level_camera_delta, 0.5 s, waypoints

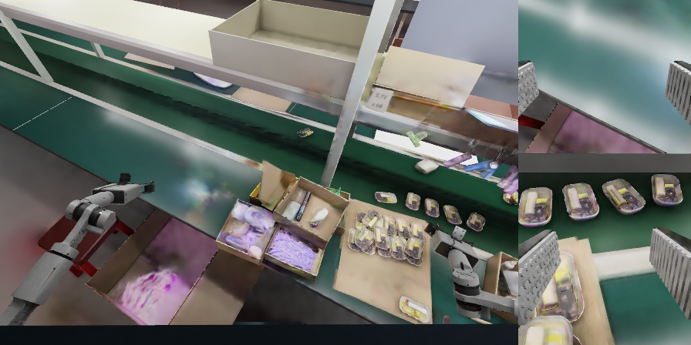R 638 780 383, 51 58 64, 80 -4 -60, 59. L -434 721 545, 0 67 74, 100 3 -2, 81. Base. Camera 882, 0 77 64, 100 0 0

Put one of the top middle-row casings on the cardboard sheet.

R422504478502491504503 L500500500500500500500 B500500500
